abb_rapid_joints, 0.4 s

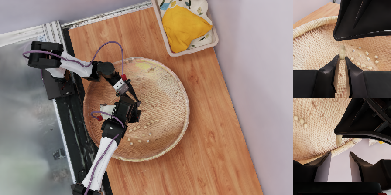R joints 52 102 95 -54 1 -112, 311 31 213, 31 38 -87, 21 87 45, 36. L joints -23 85 26 58 39 1, 312 59 174, 48 -88 -2, -88 -48 1, 12. Camera 282 -125 1493, 6 14 -99, 96 -28 2
T_ROB_R: MoveAbsJ [52.1,101.8,95.2,-53.7,1.4,-112.2], vmax, fine, tool0;
T_ROB_R: g_MoveTo 35.9;
T_ROB_L: MoveAbsJ [-23.1,84.7,26.2,57.8,38.8,0.6], vmax, fine, tool0;
T_ROB_L: g_MoveTo 11.6;

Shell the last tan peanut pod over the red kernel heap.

T_ROB_R: MoveAbsJ [52.5,102.8,92.3,-49.5,1.6,-111.8], vmax, fine, tool0;
T_ROB_R: g_MoveTo 35.7;
T_ROB_L: g_MoveTo 8.9;
